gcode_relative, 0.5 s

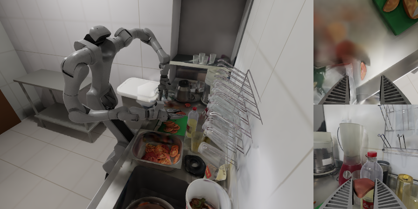R 523 59 213, 81 55 -18, 56 -83 1, 45. L 277 415 73, -2 1 -100, -55 -84 0, 69. Camera 656 -802 878, -28 77 -56, 94 34 0

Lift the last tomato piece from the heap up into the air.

T1 G91 G1 X10.5 Y-22.7 Z-0.7 A-0.1 B0.0 C-2.5 S41.1
T2 G91 G1 X4.5 Y0.2 Z-16.0 A0.3 B0.5 C0.6 S24.5
